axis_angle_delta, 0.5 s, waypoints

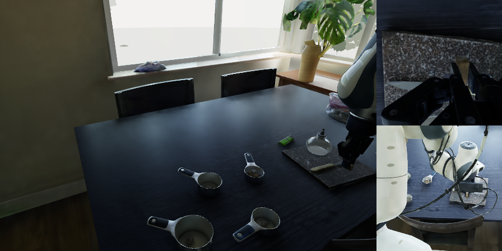R 477 -203 51, 0 1 -100, 4 100 1, 14. Camera 186 513 483, 79 -42 -45, -47 -88 0

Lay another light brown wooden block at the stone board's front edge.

position: -1.1 -0.2 -1.2; rotation: -0.05 -0.01 -1.00 5.7; gripper: 0.0
